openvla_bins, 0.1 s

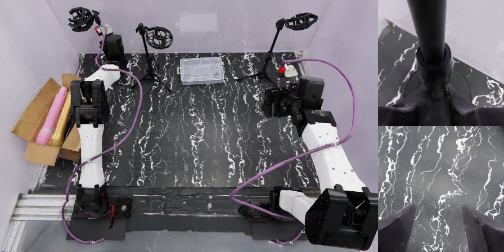R 295 -76 799, -19 -39 90, 97 -21 11, 59. L -367 -347 1051, -50 -58 64, 85 -47 24, 17. Camera 834, -2 -49 -87

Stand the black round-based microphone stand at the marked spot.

128 128 128 128 128 128 177 128 126 126 131 128 128 164
